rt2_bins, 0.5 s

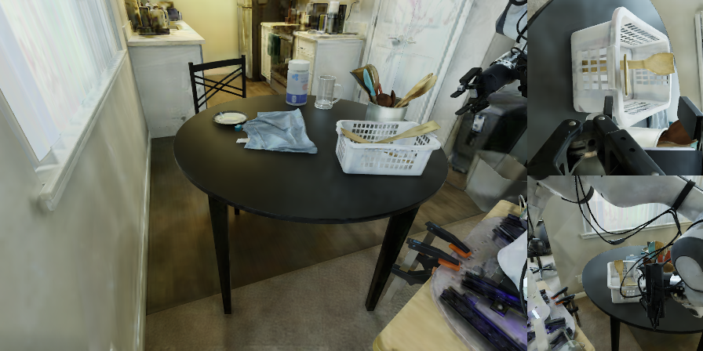R 361 -345 197, 23 83 -50, 37 40 84, 61. Camera 74 645 469, 66 -50 -56, -60 -80 1

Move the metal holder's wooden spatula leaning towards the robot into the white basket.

1 128 128 128 128 128 128 76
